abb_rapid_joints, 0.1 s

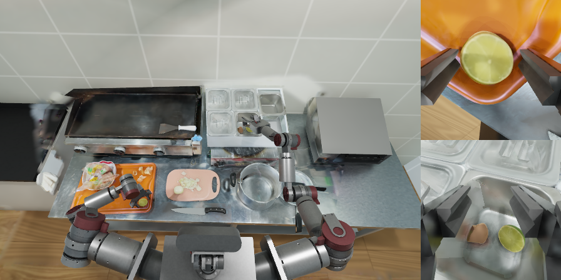R joints 156 -81 -78 -51 15 62 -19, 759 -211 335, 80 30 -53, 35 -94 0, 42. L joints 60 57 -43 -98 -46 92 -102, 327 409 28, 0 1 -100, 68 -73 -1, 63. Camera -109 -4 1399, 55 1 -83, 3 -100 1
T_ROB_R: MoveAbsJ [156.4,-81.1,-78.5,-51.5,14.8,62.1,-18.6], vmax, fine, tool0;
T_ROB_R: g_MoveTo 42.5;
T_ROB_L: MoveAbsJ [60.2,57.3,-42.6,-97.8,-45.5,91.7,-102.3], vmax, fine, tool0;
T_ROB_L: g_MoveTo 63.3;

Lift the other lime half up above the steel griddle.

T_ROB_R: g_MoveTo 43.2;
T_ROB_L: g_MoveTo 52.5;
